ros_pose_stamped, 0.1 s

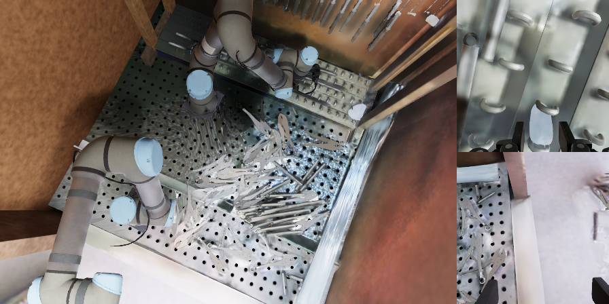R 375 -535 554, 48 0 -88, 0 -100 0, 87. L 364 637 105, 0 0 -100, 40 -91 0, 37. Camera 380 -106 1586, -9 17 -98, 88 48 0
right_pose: {position: {x: 0.3754, y: -0.5351, z: 0.5545}, orientation: {x: 0.969, y: 0.000, z: 0.248, w: 0.000}}
right_gripper: {position: 0.0873}
left_pose: {position: {x: 0.3644, y: 0.6366, z: 0.1046}, orientation: {x: 0.978, y: 0.207, z: -0.002, w: 0.002}}
left_gripper: {position: 0.0368}

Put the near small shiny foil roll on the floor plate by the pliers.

left_pose: {position: {x: 0.3643, y: 0.6365, z: 0.0952}, orientation: {x: 0.978, y: 0.207, z: -0.002, w: 0.002}}
left_gripper: {position: 0.0332}
